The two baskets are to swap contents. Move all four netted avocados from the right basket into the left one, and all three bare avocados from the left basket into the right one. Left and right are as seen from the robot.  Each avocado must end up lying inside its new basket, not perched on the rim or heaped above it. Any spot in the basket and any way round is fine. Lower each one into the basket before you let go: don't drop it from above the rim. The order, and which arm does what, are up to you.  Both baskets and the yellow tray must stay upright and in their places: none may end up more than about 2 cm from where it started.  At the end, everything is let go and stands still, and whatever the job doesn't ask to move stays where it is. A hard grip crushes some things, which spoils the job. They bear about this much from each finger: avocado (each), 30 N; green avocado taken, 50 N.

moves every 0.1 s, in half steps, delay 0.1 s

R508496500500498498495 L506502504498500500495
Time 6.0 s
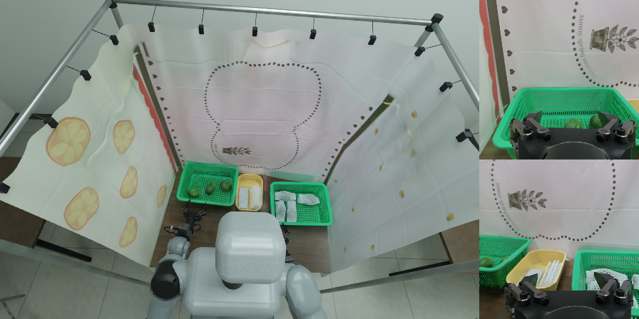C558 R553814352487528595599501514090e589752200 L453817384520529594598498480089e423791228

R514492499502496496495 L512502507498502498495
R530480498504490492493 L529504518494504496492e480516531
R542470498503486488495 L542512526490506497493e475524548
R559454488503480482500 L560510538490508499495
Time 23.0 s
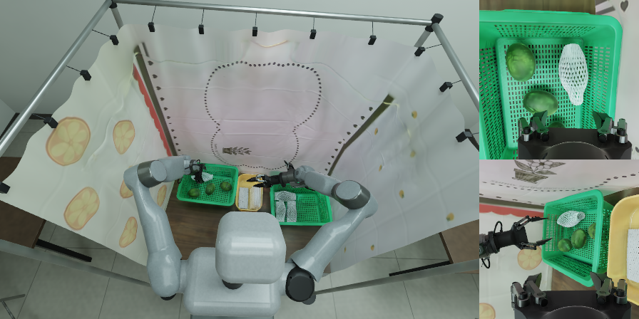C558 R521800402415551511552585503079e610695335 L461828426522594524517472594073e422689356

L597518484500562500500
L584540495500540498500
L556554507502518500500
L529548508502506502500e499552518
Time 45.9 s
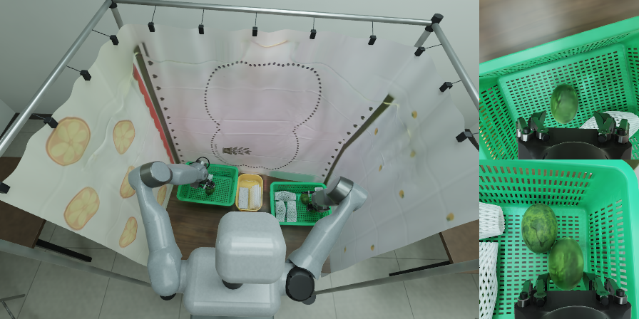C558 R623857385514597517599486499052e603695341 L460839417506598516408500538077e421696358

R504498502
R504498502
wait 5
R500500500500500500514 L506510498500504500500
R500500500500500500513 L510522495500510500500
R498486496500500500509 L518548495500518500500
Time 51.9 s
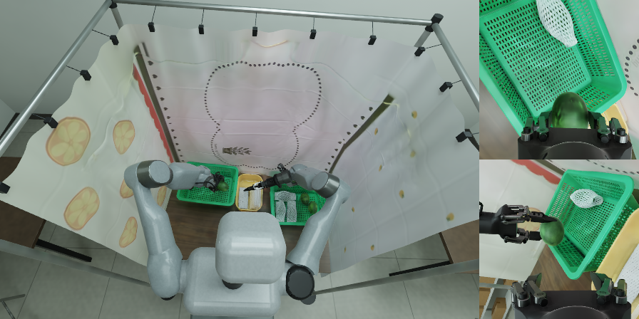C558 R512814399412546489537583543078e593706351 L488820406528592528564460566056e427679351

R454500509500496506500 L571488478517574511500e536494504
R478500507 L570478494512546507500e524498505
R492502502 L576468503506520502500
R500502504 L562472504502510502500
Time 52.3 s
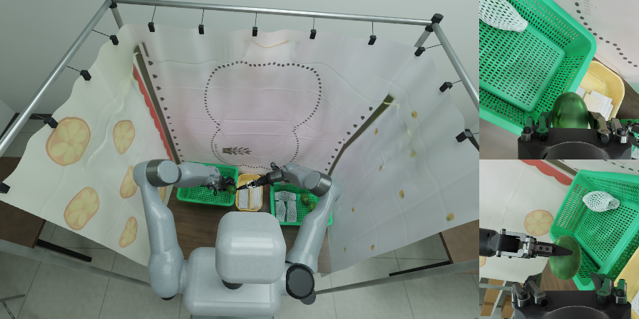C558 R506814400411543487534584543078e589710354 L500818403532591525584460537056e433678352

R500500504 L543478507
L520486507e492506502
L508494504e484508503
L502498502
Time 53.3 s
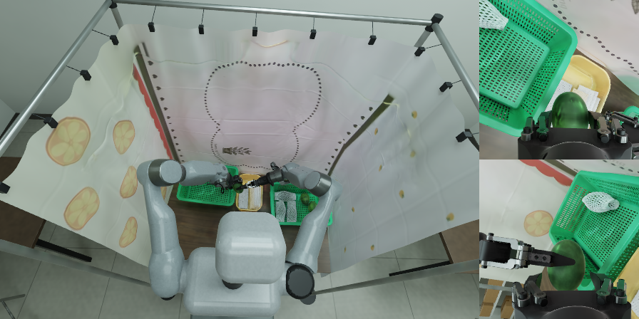C558 R506814400411543487534583543076e589710354 L507814404532591524586461534056e436678353

R500500500500500500492
R500500500500500500492
R500500500500500500492
R500500500500500500492
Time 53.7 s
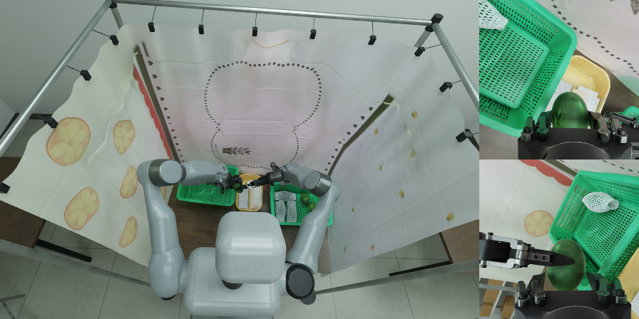C558 R506814400411543487534583543066e589710354 L507814404532591525586461534056e436678353

R500500500500500500492
R500500500500500500492
R500500500500500500492
R500500500500500500492
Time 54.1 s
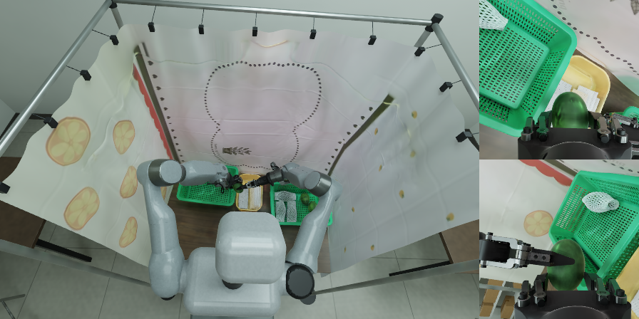C558 R506814400411543487534583543057e589710354 L507814404532591525586461534056e436678353

R500500500500500500495
R500500500500500500495 L500500500500500498523
R500500500500500500506 L500500500500500498523
L496492496500500500517
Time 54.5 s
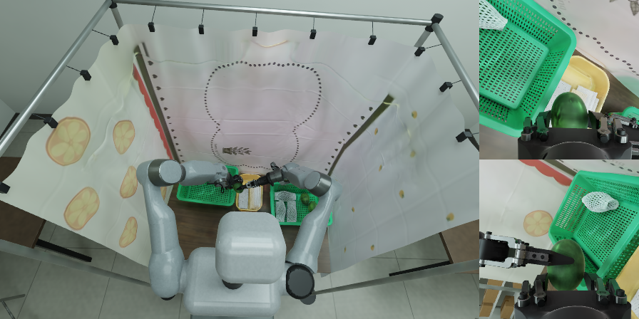C558 R506814400411543487534583543056e589710354 L507814404533591525585460534067e435678352

L494482492500500500505
R516500495 L485460485e467476478
R530502492 L479444477e456466467
R567504484500504494500 L477432475
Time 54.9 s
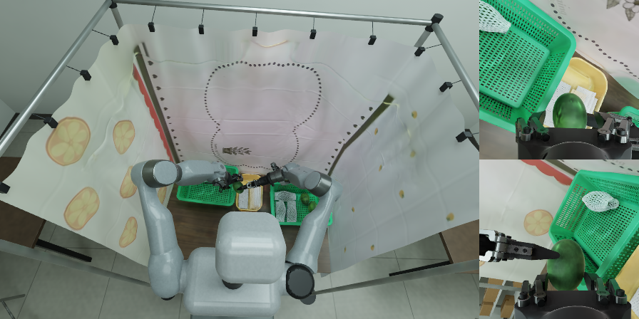C558 R507814399411543487534583543056e590709353 L505808403533591525585460534078e432674349

R597504476499506488500 L476430473
R626504470500514474500 L483450479
R640504468502520464500 L489470487
R642496464504524458500 L495490488
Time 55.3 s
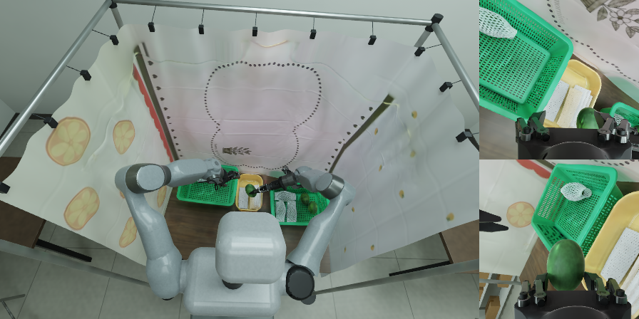C558 R528818394418556492549577541057e598700346 L501795400533591526585460534078e425667341

R642496464503526454500 L498498494
R640494460503526450500e498388428 L500504492
R640496462503528446500e474392437 L500504494
R640498458503526444500 L500504494
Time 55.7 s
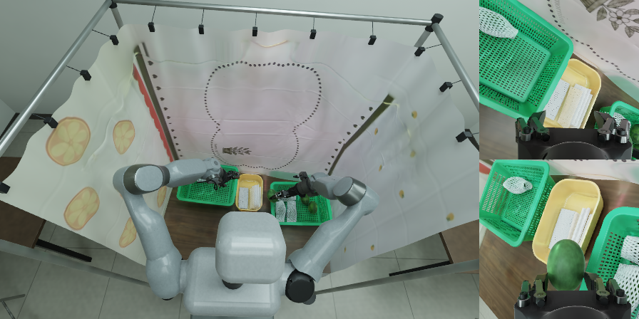C558 R562820386448585509583548527057e601678331 L501794399533591525585460534078e424666340

R636496458503526444500 L498502496
R636500458501526446500
R634504458501524448500
R616526463501520456500
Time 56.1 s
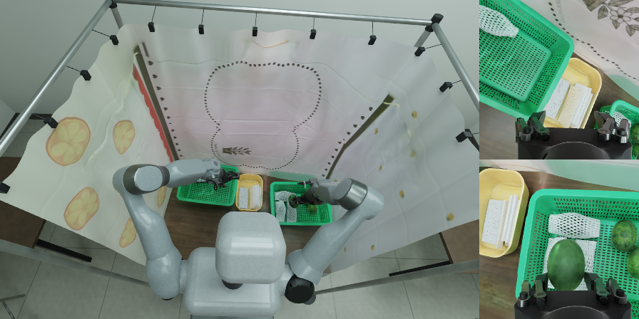C558 R588821380483597517598515512056e595666325 L501794399533591525585460534078e424666340

R596546464500516466500
R566580468498514472500
R543604473496512474500
R511614477495504488500e530592562
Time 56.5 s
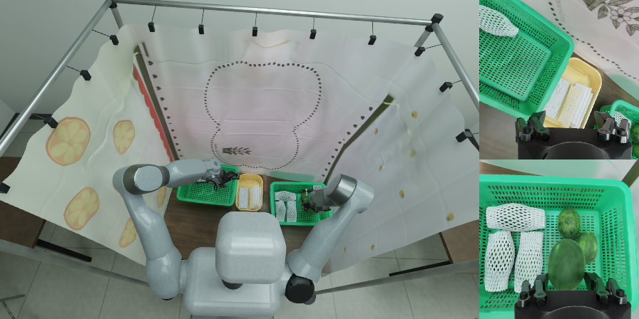C558 R607832376510598520599490499056e592670331 L501794399533591525585460534078e424666340

R501614486e545598545
R500590492
R499566490
R502544496
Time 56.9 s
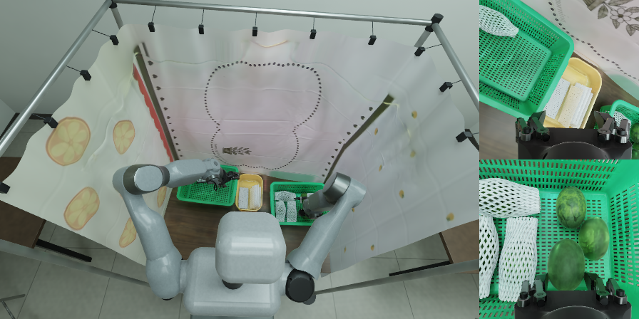C558 R607851374513597518599487499056e597686341 L501794399533591525585460534078e424666340

R504536496e524536503
R504520498e522522497
R500508496
hold
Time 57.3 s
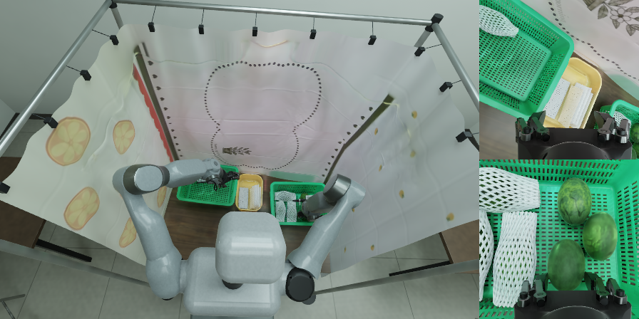C558 R608857374513597518599487499056e599692342 L501794399533591525585460534078e424666340

hold
hold
R502500500500502498514
R502500500500502498513
R496488496500500500509
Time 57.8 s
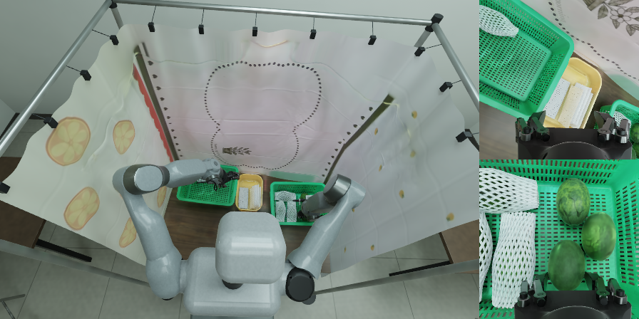C558 R608857374514597518599486498063e600691342 L501794399533591525585460534078e424666340

R496476494
R494450492e514458465
R491430490e513440453
R482408501502498500500
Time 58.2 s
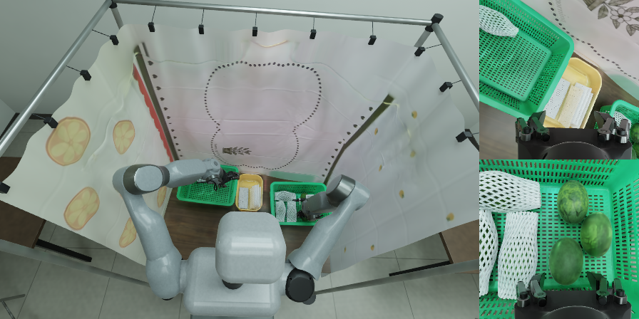C558 R607850372514597517599486499068e600686338 L500795399533591525585460534078e424666340

R479396509502496500500
R479412525504474502500
R482436533506452504500
R490460529506450502500
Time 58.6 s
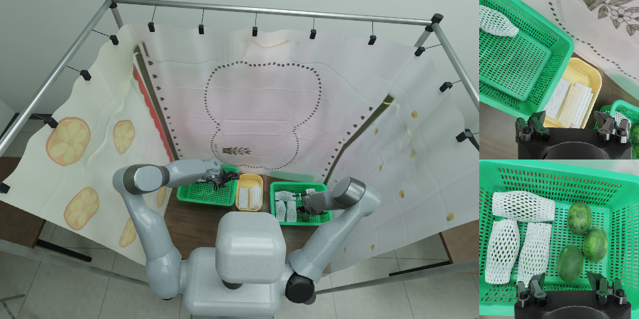C558 R602833375509597521598488513068e599672329 L500795399533591525585460534078e424666340

R490472529506452502500
R488482535506444504500e505496490
R493484543506440504500e510502495
R493492547506436506500
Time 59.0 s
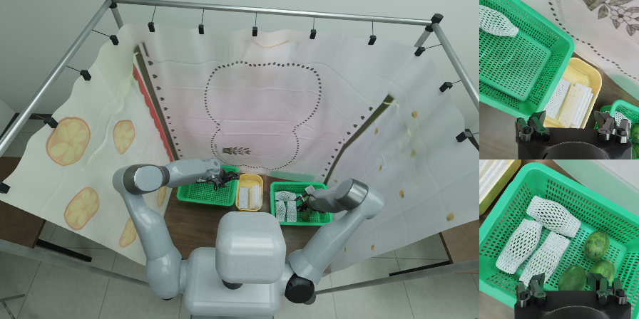C558 R598828381496597525585489552068e598669326 L500795399533591525585460534078e424666340

R493498549508430506500
R495506548508430506500
R493510549506430506500
R489516551506434504500
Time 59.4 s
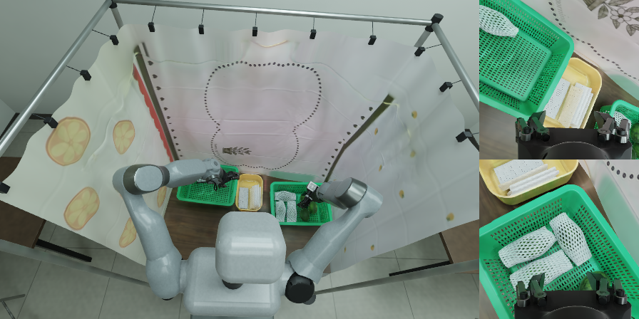C558 R594827390477595524547489588068e600674329 L500795399533591525585460534078e424666340

R487522553506438504500
R479540547504454504500
R477556545504472502500
R477552525502486500500
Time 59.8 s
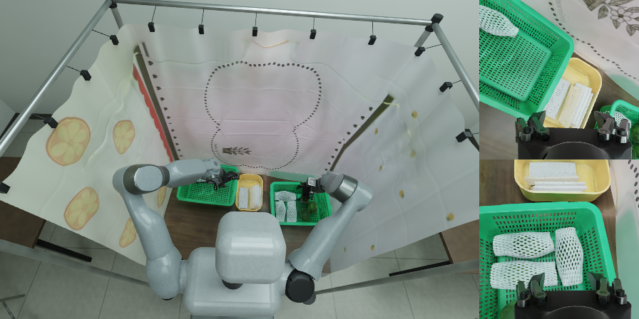C558 R590833399467593516510486599068e600684337 L500795399533591525585460534078e424666340

R485540513
R490520505
R496508502
R498500504
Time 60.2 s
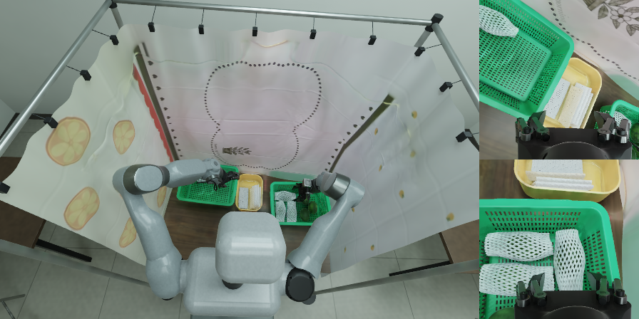C558 R588839401466593515505486599068e598691342 L500795399533591525585460534078e424666340

R498500504
R498500504
R498498504
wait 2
R496512502506500500507
R492522502510500499507
R482548495514500501505
R478566501520500501500
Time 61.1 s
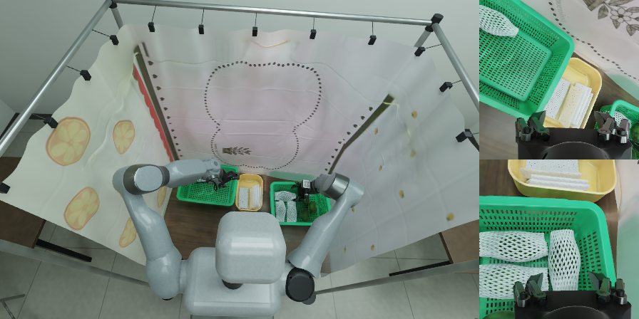C558 R587843405467591524505476597075e598693344 L500795399533591525585460534078e424666340

R477562491510500501500
R483548489
R488534503
R490528507
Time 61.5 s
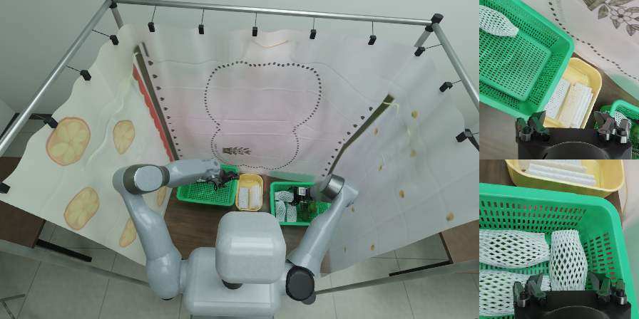C558 R583852404466590528506472596075e598699346 L500795399533591525585460534078e424666340

R492524504e506522504
R494522504e506520502
R498512502
R502506498
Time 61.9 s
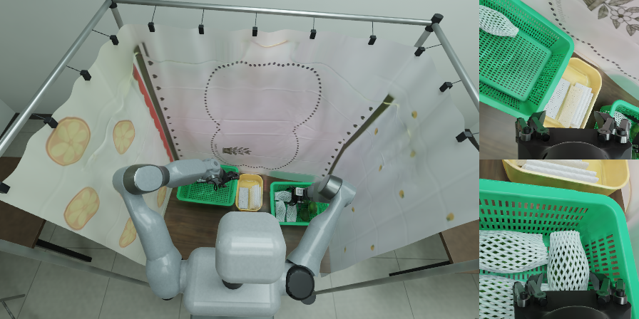C558 R581856406466590529505472596075e598703348 L500795399533591525585460534078e424666340

R502502496
R502502496
R502502496
hold
R500500498498500500495
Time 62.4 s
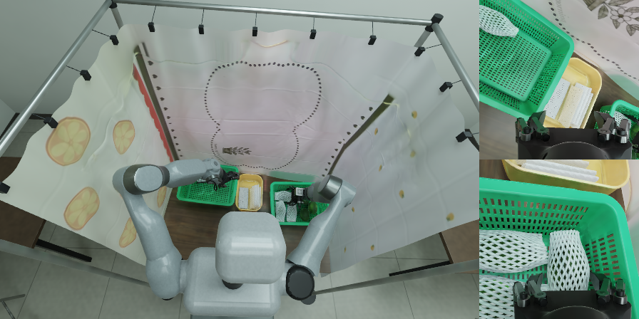C558 R581857406466590529506472596075e598704348 L500795399533591525585460534078e424666340

R500500498498500500495
R500500500500500498492
R500500500500500500492
R498500498500498500492
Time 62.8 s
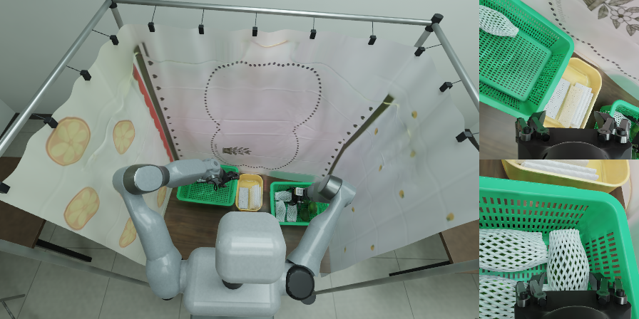C558 R582857406467590528506472596068e598704348 L500795399533591525585460534078e424666340

R500500498500500500492
R500502498500500500492
R500502498500500500492
R500500498500500500495
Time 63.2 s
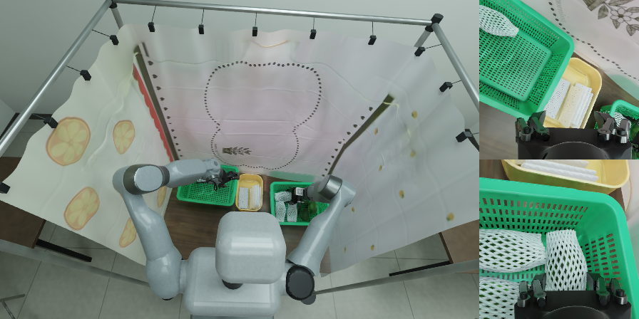C558 R582857406467590529506472596062e598703348 L500795399533591525585460534078e424666340

R500500498500500500495
R500488498500500500506 L504510502
R500474498 L506520506500496500500
R500438502 L515546513500484502500
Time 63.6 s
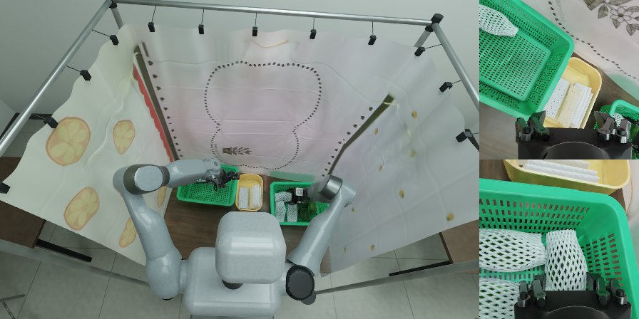C558 R581856405467590528506472596062e598701347 L501796399533591525585460534078e425667342

R500406508 L523564519500474500500
R495382512496506506500 L529572514500472500500
R489368519491512513500 L529570516500472500500e515566551
R467384524489516515500 L527548510500484500500e496562540
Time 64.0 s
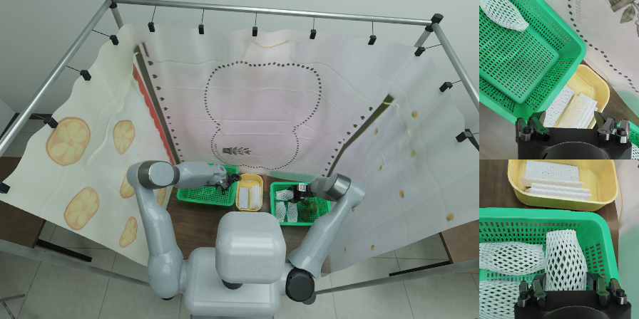C558 R581839403465591523508478597062e599690341 L504808403527591531577460550078e431674349

R447406523487518517500 L518530505498492498500
R413442515479520521500 L512510507
R395464518477522523500 L508502504
R375488517472524530500 L508496504e484514505
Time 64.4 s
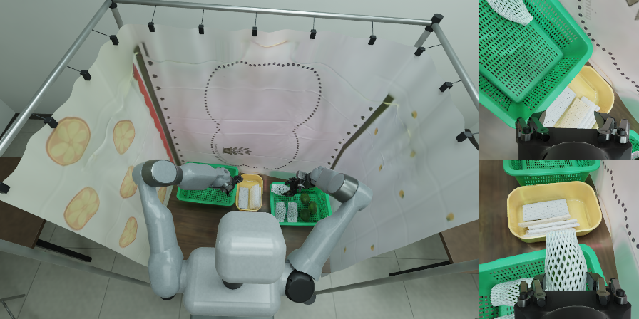C558 R568824404456588515525496597062e598683337 L506814404525591532574461555078e430681354

R365504514466530534500 L506496504e482516505
R360512512464532534500e471556550 L506498502
R358514510464530534500e467558550
R360516508466526528500
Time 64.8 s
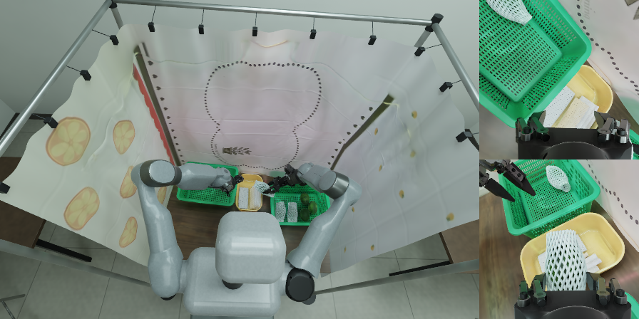C558 R541825405438578505544529585062e595691345 L507814404525591532574460555078e429683354

R360516508470524528500
R376496503477518523500
R395480494483514517500
R429454492492508508500 Le488510503
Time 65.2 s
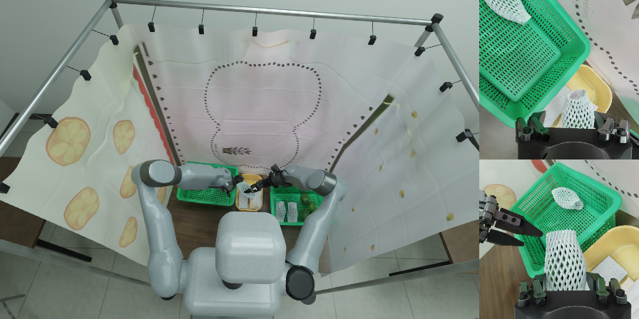C558 R515826404425567501549554568062e590700351 L507814404525591532574460554078e428683354

R453436485 Le488508503
R474438494e491448485
R482450499e491460486
R492474500
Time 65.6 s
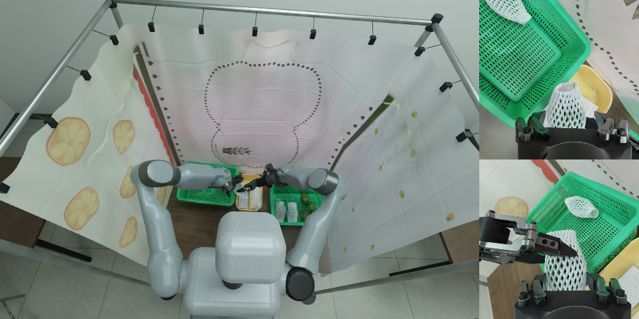C558 R507817401424565501549557565062e589695350 L507814404525591532574460555078e427684355

R496486506
R499494510
R499494510
R498494508
R498494508
R498496506
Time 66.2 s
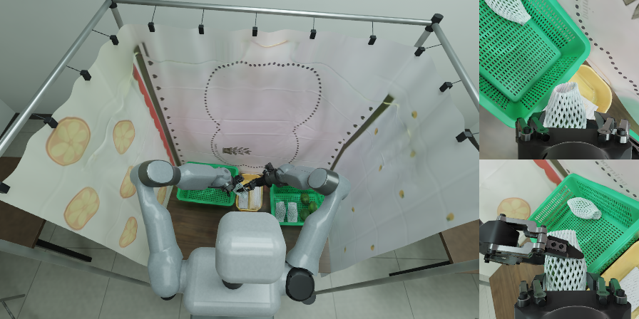C558 R506815400424565501549557566062e588692349 L507814404525591532574460554078e427684355

R498498504
hold
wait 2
L500500500500500500495
L500500500500500500495
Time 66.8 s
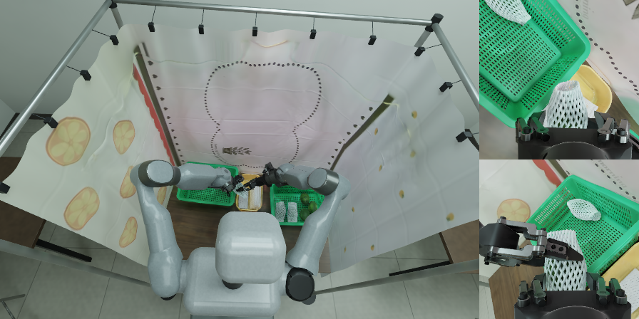C558 R506815401424565501549557566062e588692349 L507814404525591532574460554078e427684355

L500500500500500500492
L500500500500500500492
L500500500500500500492
L500500500500500500492
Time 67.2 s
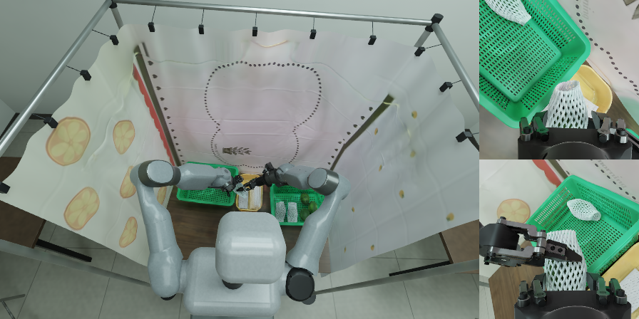C558 R506815401424565502549557566062e588692349 L507814404525591532574460554069e427684355

L500500500500500500492
L502500500500500498492
L502500500500500498492
L502498500500500500492
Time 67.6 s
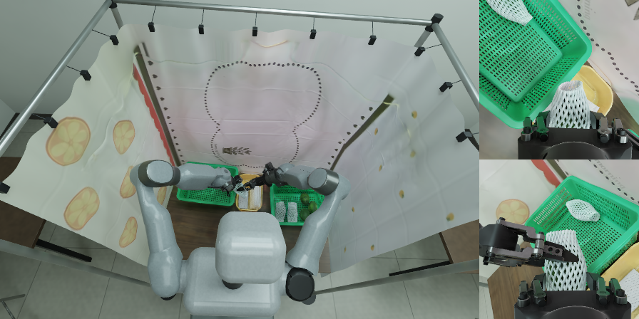C558 R507815402424565502550556566062e588692349 L506814404525591532574461555061e427684355

L502498500500500500492
L502500500500500500495
R498498498500500502521 L502500500500500500506
R498498498500500502521
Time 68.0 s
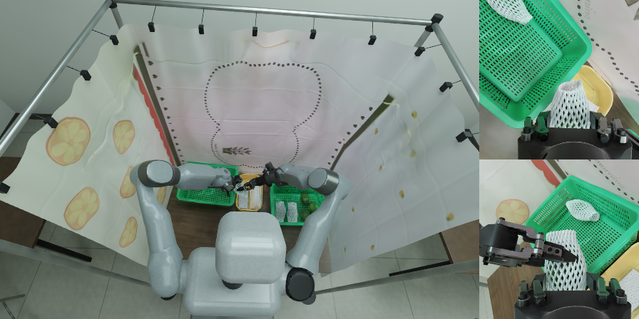C558 R506815402424565502550556566064e588692349 L507814404525591532574461555060e427684355

R512490497500500500514 L490502503
R528486498 L476504505
R558468497502496498500 L441510512494490500500
R584456491506492496500 L411518511486482501500
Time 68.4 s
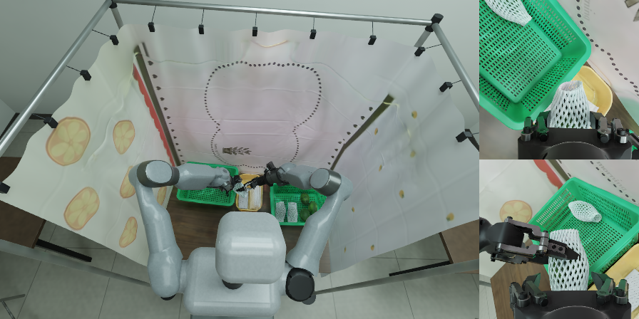C558 R510811399423564500547557567081e591689346 L503815405525592531572461557060e424685354

R607476480521472489500 L397524514470464504500
R616498463533450482500 L399526518458450504500
R610516457537442478500e493468484 L417532523460448502500
R598520462541440478500e483464487 L425540520462450502500
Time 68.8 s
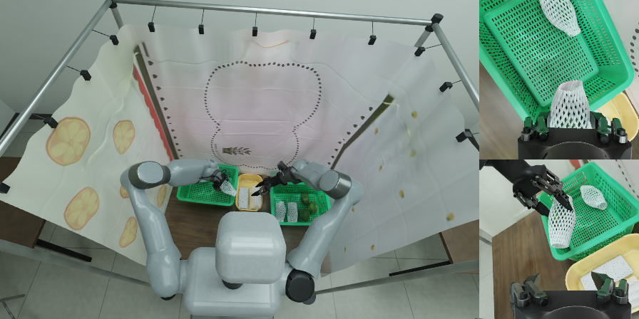C558 R529809393430571492530540587081e594684341 L487819406518597515555478581060e418689354

R586524461541438476500 L437554514462452504500
R580522461541438476500 L445562515464454504500
R574518464541440474500 L463584510468460504500
R572518464543440473500 L473604510470464504500
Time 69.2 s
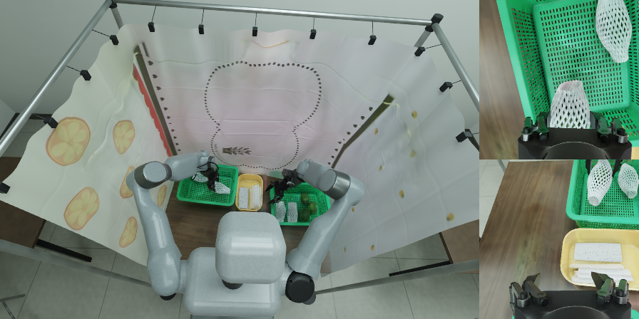C558 R547814385449585488490508599081e590676338 L476830408515599493525503597060e419700359

R570516464543438475500 L484602503482480503500
R570518462541440474500 L490588507496492502500
R570518464541440474500e515466455 L498562502
R570518462541440474500e529472450 L498548498
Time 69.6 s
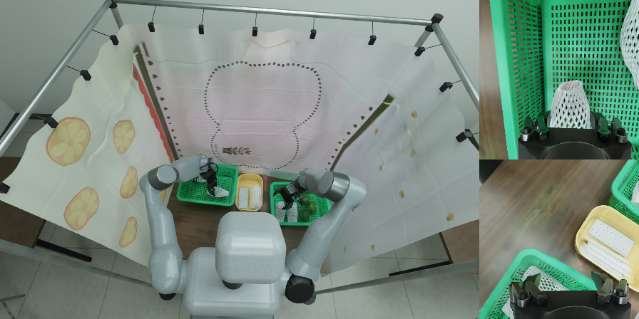C558 R562819379471596499444484582081e586667332 L474849409515598485512514598060e423716363

R570518462541442476500 L498536500e496534500
R572522458541442476500 L498530500e494532500
R578534457539444476500 L500516498
R583546453535446474500 L496504500
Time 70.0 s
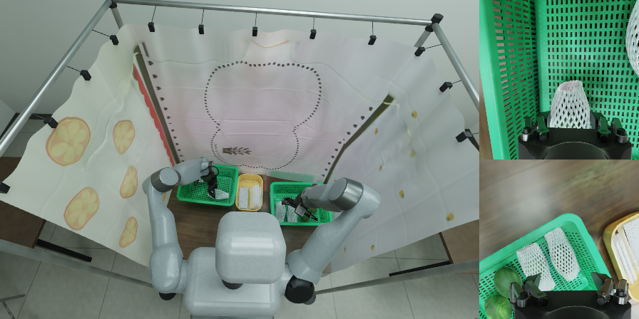C558 R578823374487597522411479541081e592664325 L474856409515598485512513598060e424723364

R568566464523464483500 L496502498
R549582475510480491500 L496502496
R528568492504492496500e519560547 L496502496
R510550499 L496502496
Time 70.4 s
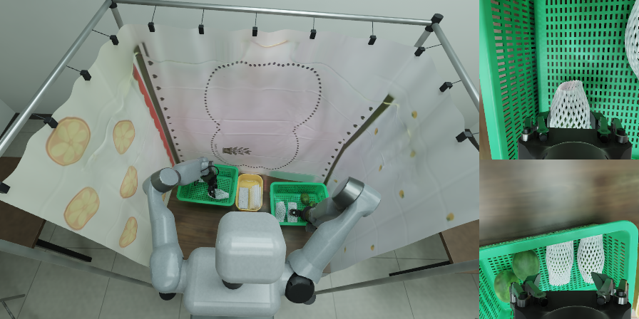C558 R591836370492593536402486514081e598672329 L474856409515598485512513598060e424723364

R500526502 L498502496
R502510500 L498502496
hold
hold
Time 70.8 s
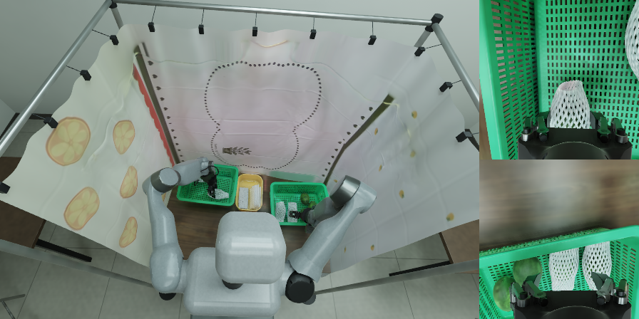C558 R591839371492593535402486514081e599677333 L474856409515598485512513598060e424723364

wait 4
R498510504500500500495 L500500500500502500514
R498522508500500500495 L500500500500502500513
R495546516 L500484504500500498509
R493564520 L496468508
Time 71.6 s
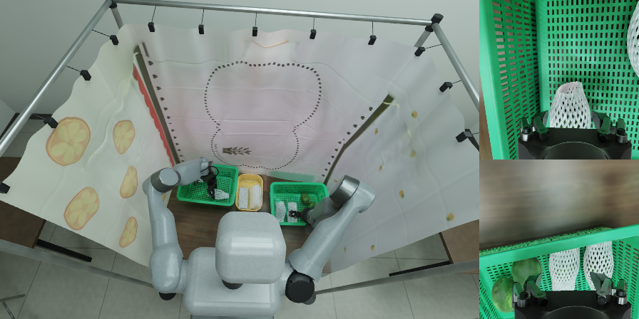C558 R591844373492593536402486514077e599681335 L473855408515597484512514598071e423721364

R493558516 L491430517
R495544510 L487402521
R497532510 L486386527502504504500
R496528508 L485386525500510508500
